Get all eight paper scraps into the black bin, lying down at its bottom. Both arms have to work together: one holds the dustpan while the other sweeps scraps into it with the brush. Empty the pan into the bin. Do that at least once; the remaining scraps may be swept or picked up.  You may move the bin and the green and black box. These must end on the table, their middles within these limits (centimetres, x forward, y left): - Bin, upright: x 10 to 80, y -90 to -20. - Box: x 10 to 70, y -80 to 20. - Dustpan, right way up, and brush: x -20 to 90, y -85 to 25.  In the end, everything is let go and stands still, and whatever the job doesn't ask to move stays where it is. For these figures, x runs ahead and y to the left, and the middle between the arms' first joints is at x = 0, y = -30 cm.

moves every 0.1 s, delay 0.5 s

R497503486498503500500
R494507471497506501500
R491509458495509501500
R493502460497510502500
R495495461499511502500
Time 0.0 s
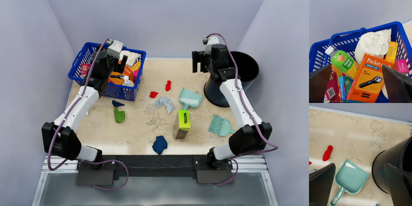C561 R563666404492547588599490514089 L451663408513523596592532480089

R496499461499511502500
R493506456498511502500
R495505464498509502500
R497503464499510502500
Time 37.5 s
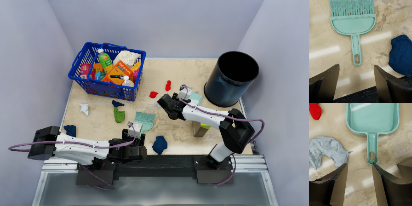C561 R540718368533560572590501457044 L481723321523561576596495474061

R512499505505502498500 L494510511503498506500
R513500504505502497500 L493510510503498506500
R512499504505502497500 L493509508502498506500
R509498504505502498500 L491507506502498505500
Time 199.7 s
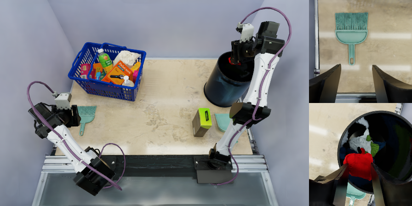C561 R601659403486573567596493528039 L402698339499572570600500502055

R518521508498498502500
R518520507
R515517507
R512513506
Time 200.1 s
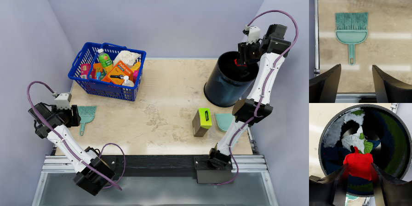C561 R611663404485574566596494528039 L402698339499572570600500502055

R510513507500499501500
R510515506
R511516506
R511518506498499502500
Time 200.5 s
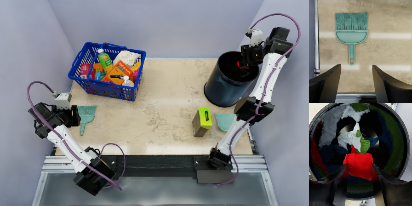C561 R616668405485575564596495528039 L402698339499572570600500502055

R510518506498499502500
R507517506498499502500
R504512505
R503508504
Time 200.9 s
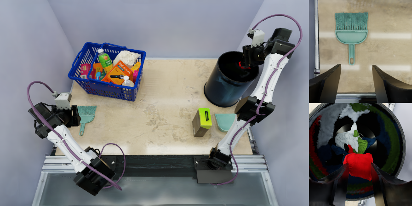C561 R618668405485575565596494528039 L402698339499572570600500502055

R503507504
R503507504
R503507504
R502507504
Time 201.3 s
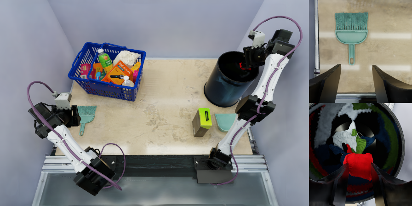C561 R620671405485576564596496528039 L402698339499572570600500502055

R501505503
hold
hold
hold
hold
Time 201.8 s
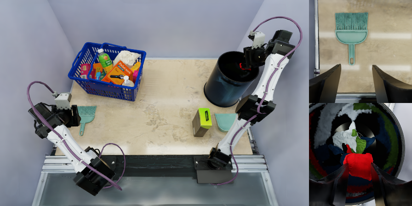C561 R621672406484575564596496529039 L402698339499572570600500502055

hold
hold
hold
hold
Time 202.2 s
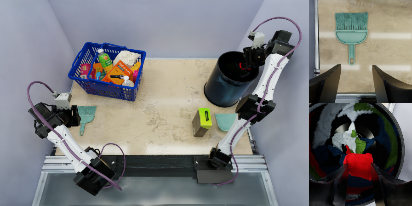C561 R621673407484575564596496529039 L402698339499572570600500502055

R500499499500500500530
R500499499500500500530
R499498497500500500523
R498497496
R494490487
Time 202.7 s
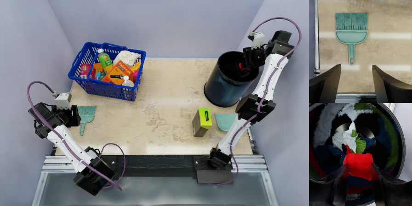C561 R621673407483575564596497529039 L402698339499572570600500502055

R491481478
R487471467
R484462459503500499500
R483460457503500499500
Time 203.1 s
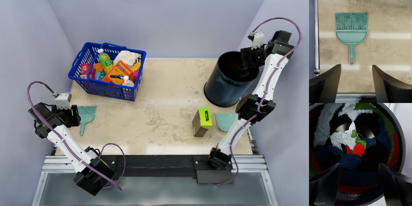C561 R621674407483576563596497529068 L402698339499572570600500502055

R485471466
R487482470
R488491473
R490494473
